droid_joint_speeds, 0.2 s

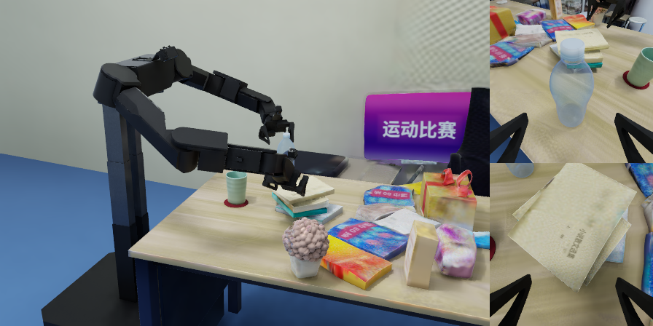R joints -65 22 71 -48 -53 55 36, 568 -78 123, 11 61 -79, 98 -18 0, 99. L joints 21 -66 -36 85 55 -44 -6, 422 322 162, 52 -73 -44, -82 -58 0, 100. Camera 977 -1674 820, -31 88 -34, 94 34 0

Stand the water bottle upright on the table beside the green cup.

[0.00, 0.00, 0.00, 0.00, 0.00, 0.00, 0.00, 0.00, 0.07, 0.25, -0.02, -0.04, -0.09, 0.09, -0.13, 0.00]
